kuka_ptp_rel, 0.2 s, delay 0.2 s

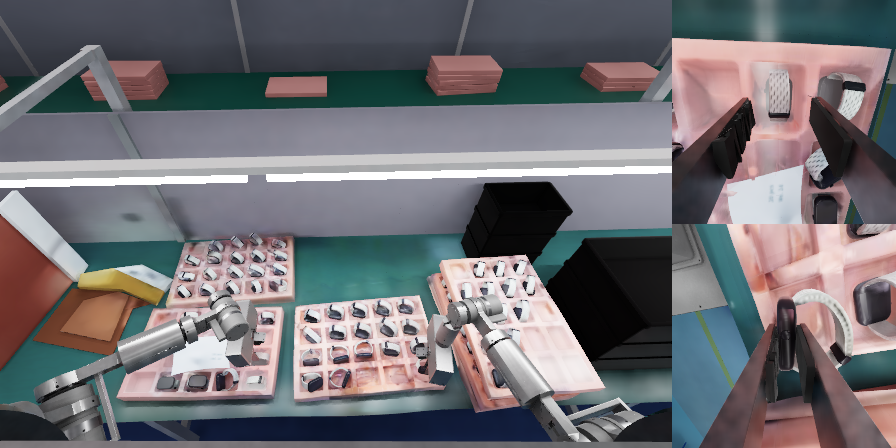R joints 109 -84 -90 -60 3 86 -65, 411 -276 102, -9 4 -100, 98 -17 -9, 12. L joints 64 78 -40 -61 -29 73 35, 464 261 106, -2 -12 -99, -100 -5 2, 41. Torso joints 340. Base. Camera 60 2 1116, 69 0 -73, 0 -100 0

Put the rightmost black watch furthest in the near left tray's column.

R: PTP_REL {A1 -4.38, A2 -0.55, A3 -5.64, A4 -5.71, A5 0.34, A6 -9.52, A7 -3.46}
R: GRIP(0.0)
L: PTP_REL {A1 -0.58, A2 1.33, A3 -4.92, A4 -5.78, A5 -2.41, A6 6.82, A7 -9.58}
L: GRIP(41.6)
